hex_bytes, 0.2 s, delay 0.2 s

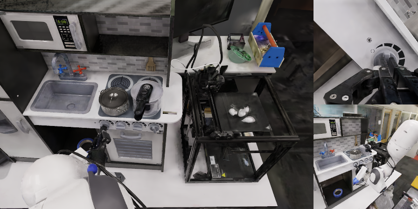R -221 782 515, 4 0 100, 67 -74 -3, 10. Camera 1249, 1 77 64, 100 -1 0

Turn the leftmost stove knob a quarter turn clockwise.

8008008008098058B5FF3
